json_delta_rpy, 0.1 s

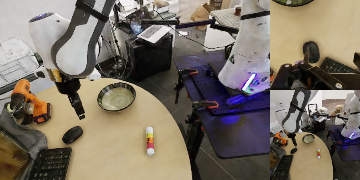R 668 70 163, 8 10 -99, -46 89 5, 87. Camera 427 458 616, 2 -71 -70, -99 9 -12

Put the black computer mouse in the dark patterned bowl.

{"arm": {"position": {"x": 13.7, "y": 0.6, "z": -10.8}, "rotation": {"roll": -0.2, "pitch": -0.5, "yaw": 1.5}}}
